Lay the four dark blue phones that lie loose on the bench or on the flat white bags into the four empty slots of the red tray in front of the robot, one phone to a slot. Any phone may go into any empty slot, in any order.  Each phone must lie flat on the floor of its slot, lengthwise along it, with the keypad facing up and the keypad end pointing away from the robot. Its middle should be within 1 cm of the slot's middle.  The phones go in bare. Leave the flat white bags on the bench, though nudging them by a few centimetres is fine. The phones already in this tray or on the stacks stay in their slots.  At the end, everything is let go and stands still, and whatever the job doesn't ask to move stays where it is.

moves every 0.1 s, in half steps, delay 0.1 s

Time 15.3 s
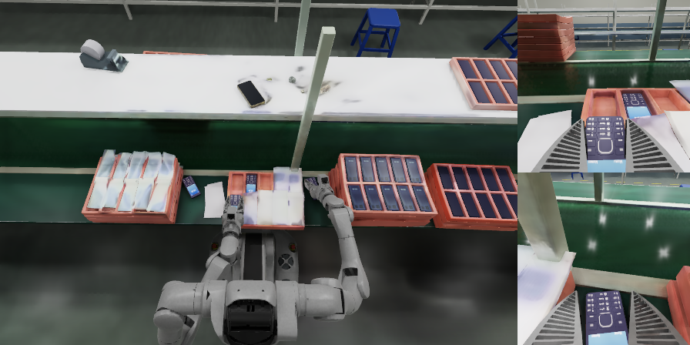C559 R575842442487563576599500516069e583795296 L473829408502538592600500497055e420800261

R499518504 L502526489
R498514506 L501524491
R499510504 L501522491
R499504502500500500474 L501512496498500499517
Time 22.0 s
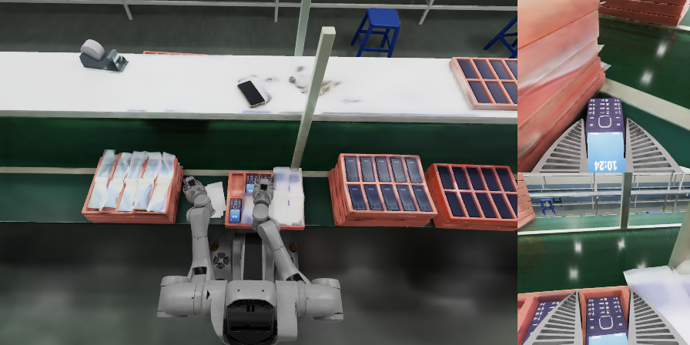C559 R512834442510546588599502488069e533801288 L409846436461564566586500551054e434802298

R497502498 L500500500500500500490
hold
hold
R499488497 L503488499
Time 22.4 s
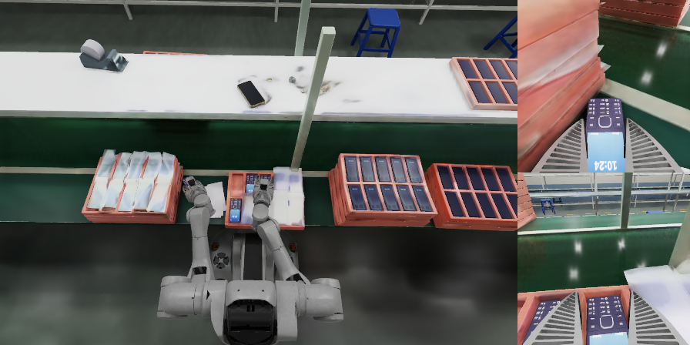C559 R512834442510546588599502488069e533801287 L409846436461564566586500551054e434802298

R498476496 L507478500500504500490
R512456486503498499500 L521454501504508501490
R524440478 L531436501506512502490
R543450471503500499500 L549442498506514502490
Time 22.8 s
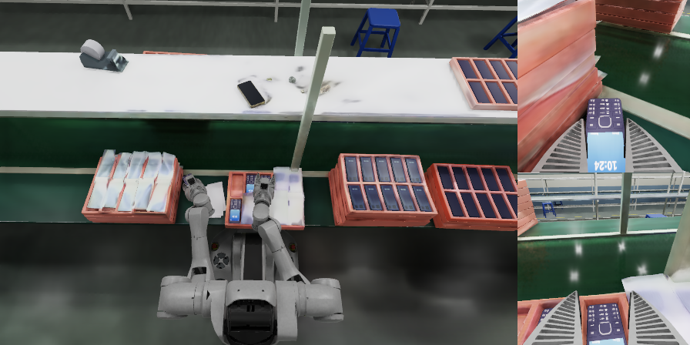C559 R513827440509544589599502489069e533801286 L411839436463562569588500548054e434802298

R557464468 L558454499506516502490
R554476468501500498500e517506466 L555466500506516502490
R541482474e514504471 L559478498506516502490
R534486477502500501500 L569488497508518503490
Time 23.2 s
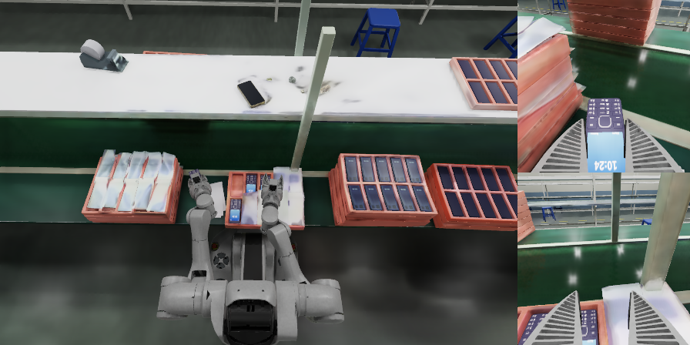C559 R523819434510542590599502488069e537803281 L422829437470559575592499538054e433802296

R533486479 L572492497508518503490e476504475
R524490485 L567494496508516503490
R515494491 L566494498508516503490
R513496492 L570494498509518501490
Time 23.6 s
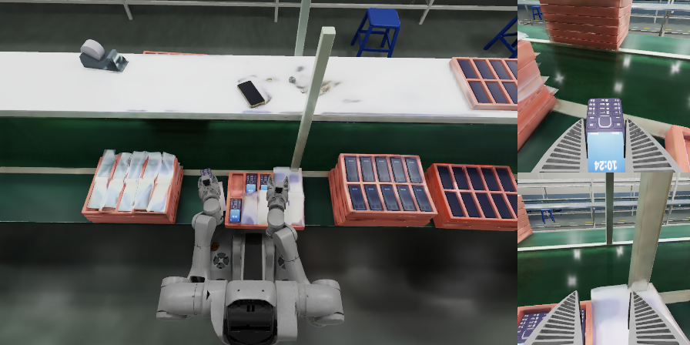C559 R529816431510541590599502488069e540803277 L437827436479554582597499526054e430803292

R508500495 L569494500511518502490
R502502497 L568494499509516504490
L566496498508516503490
L568496499508516503490
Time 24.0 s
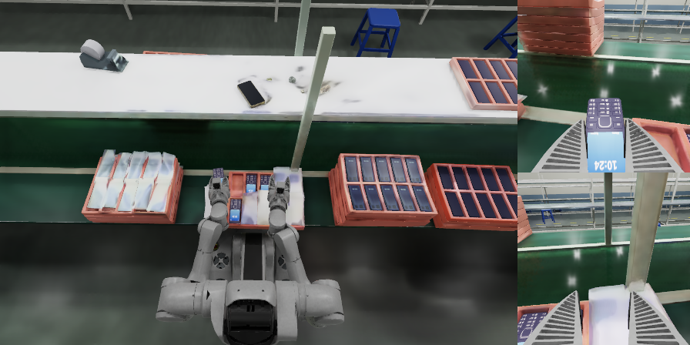C559 R530815430510541590599502488069e540803277 L452826436489548587599498513054e427803289

L562498500508514503490
L553500499508512503490
L532500499505508503490
L527502499502506501490
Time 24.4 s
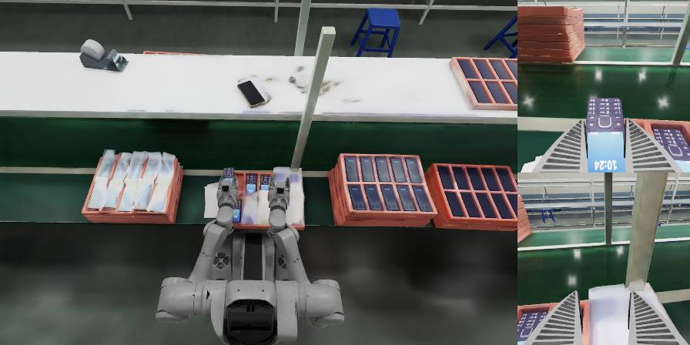C559 R530815430510542590599502488069e540804277 L464825436497544590600499503054e425803288

L529502500502506501490
L528500501503504502490
L519498503504504501490
L516496501
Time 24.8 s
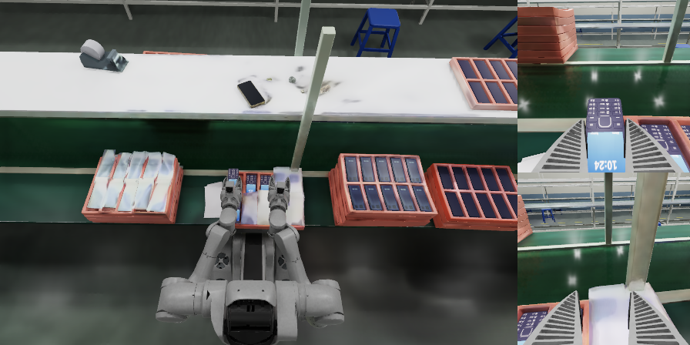C559 R530815430510542590599502488069e540804277 L470826436500543590600500500054e425802289

L512498500
L514500500
L512498500502502501490
L513496502
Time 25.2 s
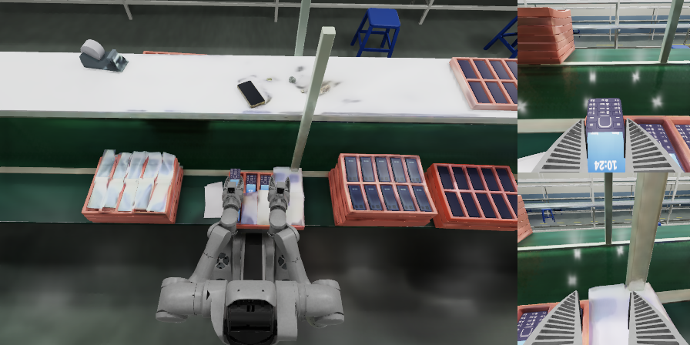C559 R530815430510542590599502488069e540804277 L472827436501542591600500498054e425802289

L512498503
L509498501
L503496502
L503496502
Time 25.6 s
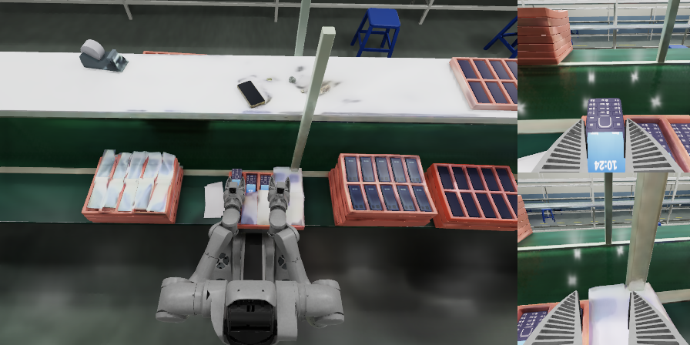C559 R530815430510542590599502488069e540804277 L474827436502542591600500498054e425802289

L503496502
L502494501
L502494501
L502496501
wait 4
L501506498500502500490
L502514497
L500524493
L499530490
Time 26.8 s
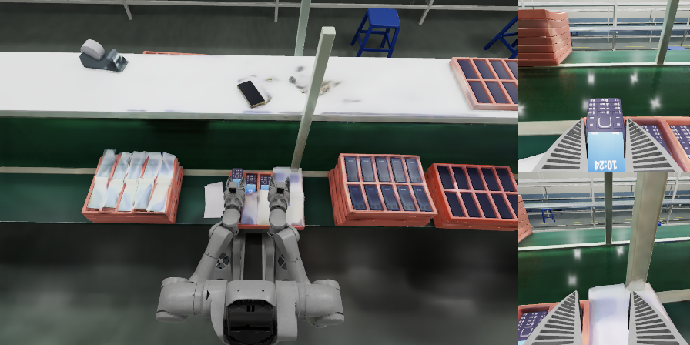C559 R530815430510542590599502488069e540804277 L474827436503541591600500497054e425802289

L499530490
L499530490
L499526490
L498524492
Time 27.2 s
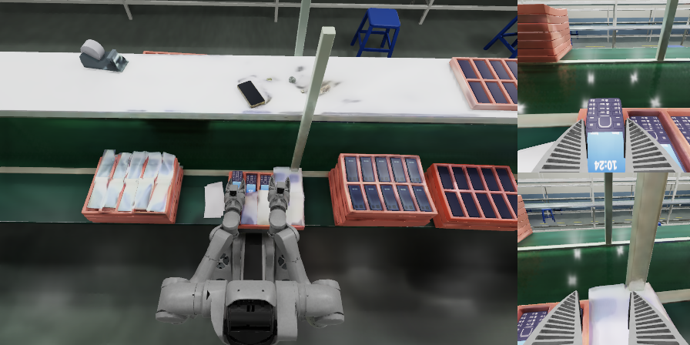C559 R530815430510542590599502488069e540804277 L474832435503541591600500497054e425803287

L499516494500500500518
L501510496500500500518
L501506496500502500513
L499506497
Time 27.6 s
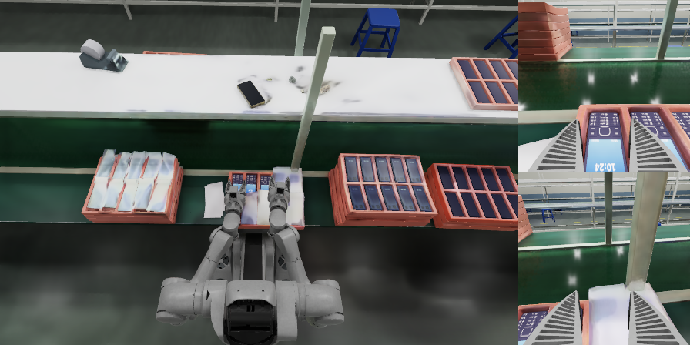C559 R530815430510542590599502488069e540804277 L474833434503541591600500497069e424803286

L498506499
L498506499
L498504499
L499494497
L499484497
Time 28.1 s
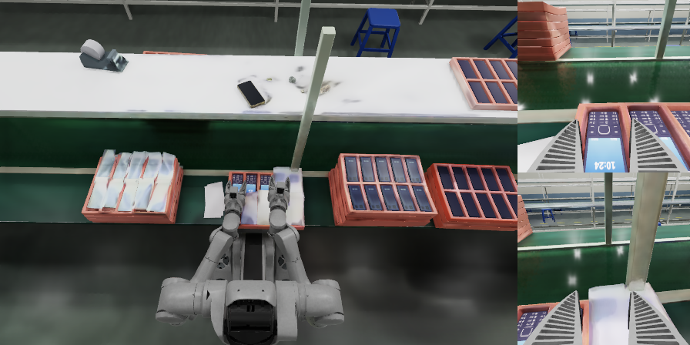C559 R530815430510542590599502488069e540804277 L474833434503541591600500496069e424803286

L495466490
L492450483503500499500
L487446468
L481450456503500499500
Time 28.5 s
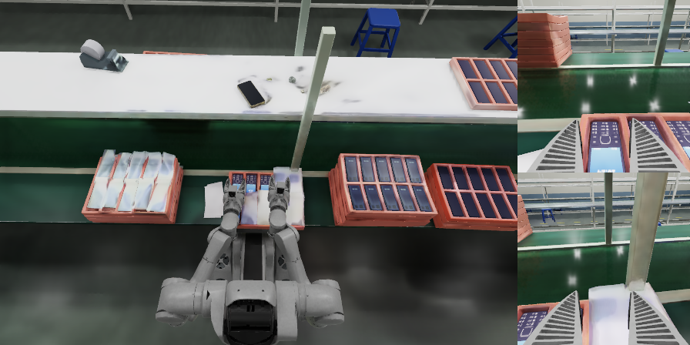C559 R530815430510542590599502488069e540804277 L473825432503539592600500496069e423803284

L482460457504500501500
L484472463
L486484474
L490490482500500500500
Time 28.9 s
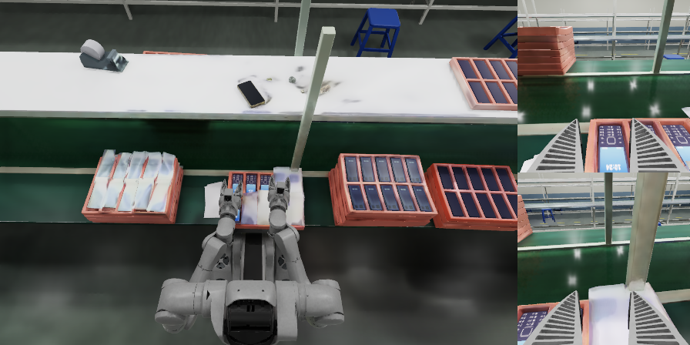C559 R530815430510542590599502488069e540804277 L470816425503536593600500497069e420802278

L497498491
L499502494
hold
hold
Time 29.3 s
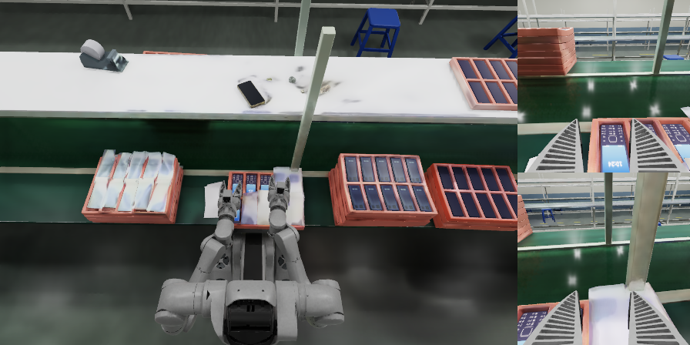C559 R530815430510542590599502488069e540804277 L469815423503536593600500497069e419802276

hold
hold
hold
hold
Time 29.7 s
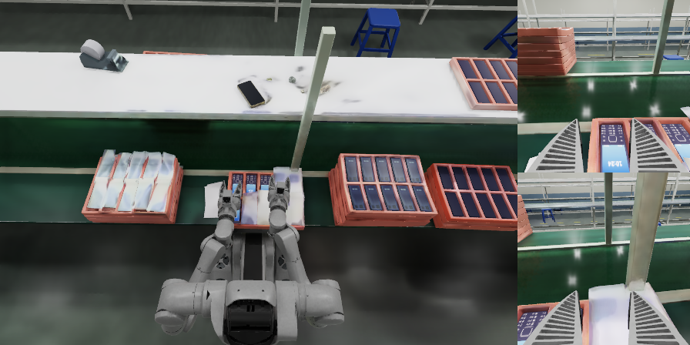C559 R530815430510542590599502488069e540804277 L469815423503536593600500497069e419802276

hold
hold
hold
hold
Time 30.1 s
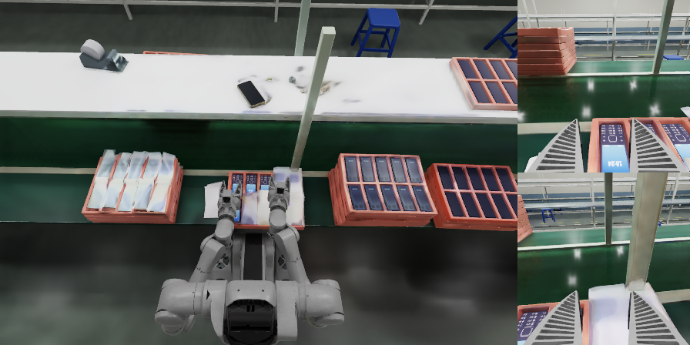C559 R530815430510542590599502488069e540804277 L469815423503536593600500497069e419802276

hold
hold
hold
hold
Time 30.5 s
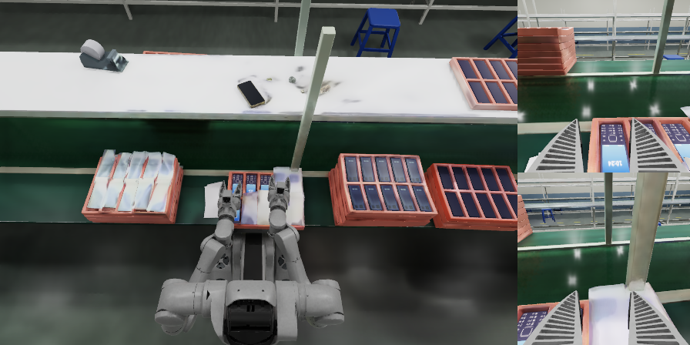C559 R530815430510542590599502488069e540804277 L469815423503536593600500497069e419802276

done
